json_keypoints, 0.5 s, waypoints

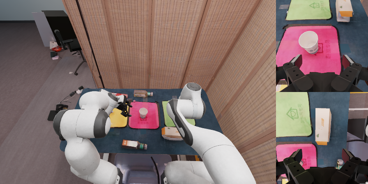R 337 -248 325, 3 2 -100, -100 2 -3, 85. L 474 100 170, 0 -67 -74, -100 1 -1, 85. Camera -120 -3 1133, 64 4 -76, 4 -100 -2
{"right": {"points": [333.3, -249.8, 444.9, 389.4, -248.7, 326.6, 284.6, -247.0, 323.4]}, "left": {"points": [473.3, 181.4, 258.6, 421.1, 100.8, 169.4, 526.1, 100.1, 170.4]}}

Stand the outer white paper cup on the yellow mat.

{"left": {"points": [512.1, 160.4, 202.6, 457.1, 68.4, 127.3, 562.0, 65.4, 127.5]}}
